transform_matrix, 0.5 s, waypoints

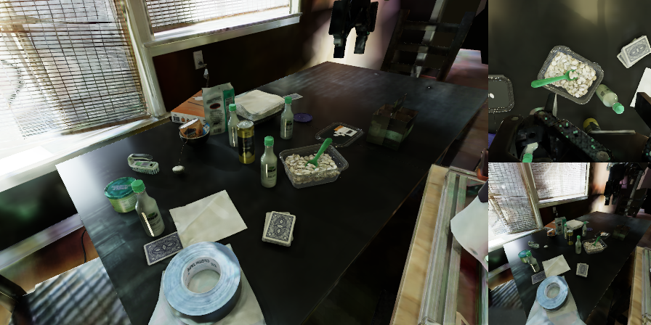R 359 -107 368, -6 12 -99, 18 98 10, 88. Camera 186 503 520, 51 -63 -59, -80 -60 -5
matrix: -0.982 0.179 -0.063 0.359 0.171 0.978 0.116 -0.107 0.083 0.104 -0.991 0.368; gripper: 0.088

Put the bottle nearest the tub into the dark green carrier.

matrix: -0.903 0.429 -0.015 0.417 0.427 0.902 0.058 -0.151 0.038 0.046 -0.998 0.348; gripper: 0.084
